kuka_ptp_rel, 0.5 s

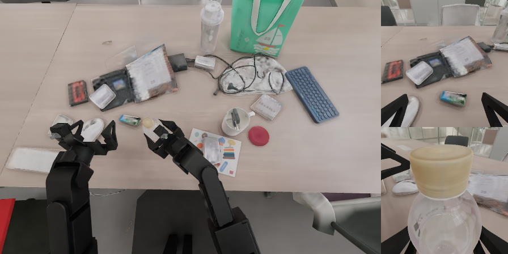R joints -10 -1 20 -90 -9 29 26, 443 66 137, 62 74 -25, 77 -64 0, 62. L joints -1 -5 3 113 6 -1 -43, 444 234 180, 94 0 -35, 0 -100 1, 99. Camera 304 -64 625, 29 1 -96, 1 -100 -1

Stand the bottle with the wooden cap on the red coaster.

R: PTP_REL {A1 -0.07, A2 0.11, A3 0.06, A4 -0.12, A5 -0.30, A6 -0.08, A7 -0.37}
R: GRIP(51.7)
L: GRIP(99.0)
